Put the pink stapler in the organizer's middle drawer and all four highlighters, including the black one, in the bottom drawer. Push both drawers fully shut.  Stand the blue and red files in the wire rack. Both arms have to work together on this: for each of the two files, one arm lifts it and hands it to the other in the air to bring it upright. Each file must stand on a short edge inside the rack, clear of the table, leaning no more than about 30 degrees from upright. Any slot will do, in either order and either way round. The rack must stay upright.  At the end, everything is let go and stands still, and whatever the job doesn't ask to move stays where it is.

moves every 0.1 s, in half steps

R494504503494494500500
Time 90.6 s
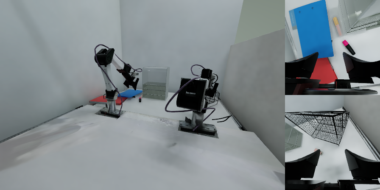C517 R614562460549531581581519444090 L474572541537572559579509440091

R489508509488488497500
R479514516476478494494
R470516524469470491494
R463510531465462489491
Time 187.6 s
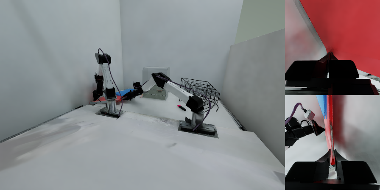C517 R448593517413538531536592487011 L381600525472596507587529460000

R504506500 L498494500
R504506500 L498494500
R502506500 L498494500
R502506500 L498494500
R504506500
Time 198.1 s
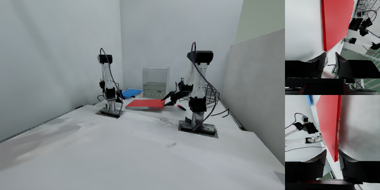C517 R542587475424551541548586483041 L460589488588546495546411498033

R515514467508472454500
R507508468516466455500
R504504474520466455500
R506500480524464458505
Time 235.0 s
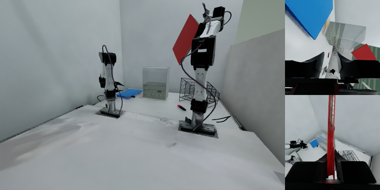C517 R595467485471503596595508529011 L452570530571529564519405523044

R510510477513498461490 L483556513505498508507
R516520473512498457490 L479572516503496508505
R510510479511498465490 L485558509
R512522473507496458490 L496528502506500504500
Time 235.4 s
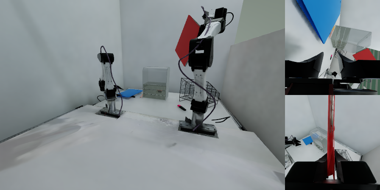C517 R598470481474504596596490527011 L448581532568534565521406527050

R515540467502496452490 L502498498512502503500
R522562458494498445490 L504490496512504501500
R522576454491496441490 L509490493508504499500
R509560467492494455490 L509490491506504497500
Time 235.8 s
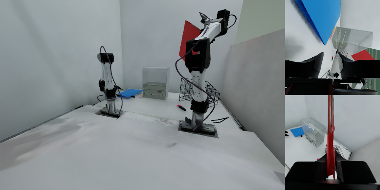C517 R603478476479513597592469523011 L448582533566534566523406525050

R507566466490490457490 L509490491504504496500
R507570464486490457490 L506488495504504496500
R505556468489490465490 L506486497504504496500
R505564464487492463490 L504488496504504496500
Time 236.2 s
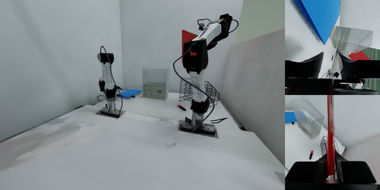C517 R606487471483523596585455526011 L448581532567533566523406523050

R505570462485492459490 L504492498
R503558468489492465490 L502498498
R509558467487494465490
R510554471489492467490
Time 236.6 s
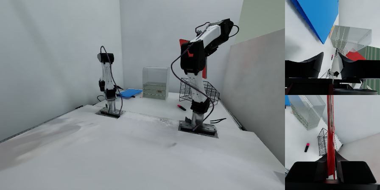C517 R609496466488532594576443530011 L449580532568531566522405522050

R512558471489494467490
R517546485488492479490
R516530499491490491490
R517514509492488499490
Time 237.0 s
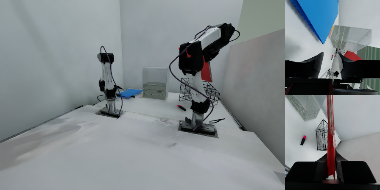C517 R611503463492539592570437534011 L449580532568531566522405522050

R517508511494490503490
R513500511498492504490
R505494508500492504490
R500488506502492502490
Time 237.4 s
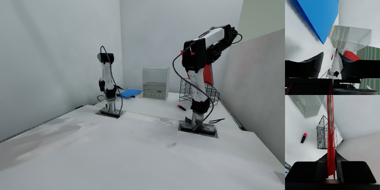C517 R616508465489545589571441538011 L449580532568531566522405522050

R501486506502492504490
R503488506502492504490
R498488506502492504490
R492486503504492504490
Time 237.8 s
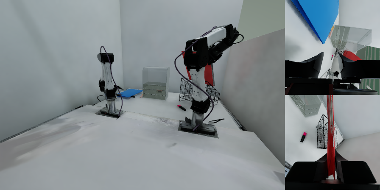C517 R619508466488547588571443540011 L449580532568531566522405522050

R486484503506492502490
R484482503506494502490
R486482503508494503490
R486482503508494503490
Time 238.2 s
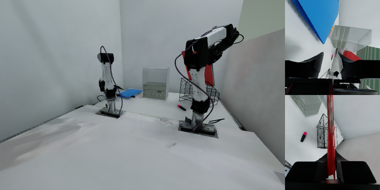C517 R619508465488547587571443541011 L449580532568531566522405522050

R486482503508494503490
R486484505508494503490
R488488505506494502490
R490492503504494502490
